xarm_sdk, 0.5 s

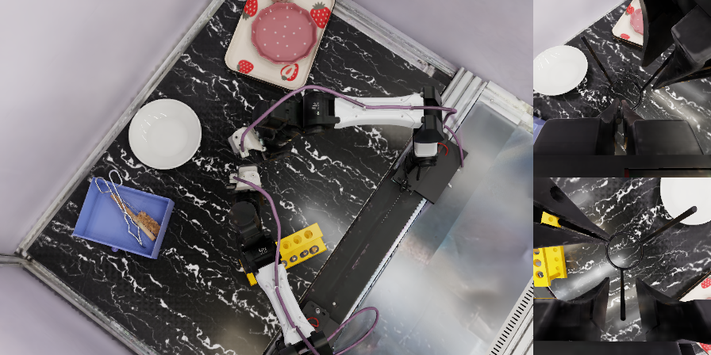R 348 -20 222, 31 54 -78, 87 -49 0, 39. L 352 49 214, 61 -72 -33, -76 -65 2, 5. Camera 162 221 1494, 11 -15 -98, -82 -58 0
right.set_servo_cartesian([348.3, -20.1, 221.5, -179.9, -38.5, 60.4])
right.set_gripper_position(385)
left.set_servo_cartesian([351.9, 48.7, 214.4, 176.7, -70.9, -46.0])
left.set_gripper_position(46)

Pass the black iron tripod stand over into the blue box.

right.set_servo_cartesian([337.2, -36.3, 244.3, -179.9, -38.5, 60.4])
right.set_gripper_position(412)
left.set_servo_cartesian([352.5, 48.4, 216.9, 178.0, -71.4, -47.6])
left.set_gripper_position(0)
